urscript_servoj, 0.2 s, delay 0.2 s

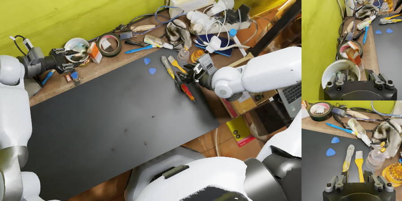R joints -132 -32 55 122 109 4 29, 431 -230 44, 56 16 -81, 25 -97 -1, 40. L joints 2 -56 25 -52 -15 2 70, 635 119 97, 11 -70 -70, -99 -4 -12, 42. Camera 156 42 1123, 19 -9 -98, -44 -90 0
servoj([-2.3046, -0.5507, 0.9635, 2.1298, 1.9109, 0.0709, 0.5012]) # right
rq_move(141) # right
servoj([0.0410, -0.9749, 0.4376, -0.9141, -0.2540, 0.0365, 1.2238]) # left
rq_move(136) # left

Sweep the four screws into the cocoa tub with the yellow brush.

servoj([-2.2944, -0.5658, 0.9400, 2.1257, 1.9214, 0.0772, 0.5008]) # right
rq_move(144) # right
rq_move(138) # left
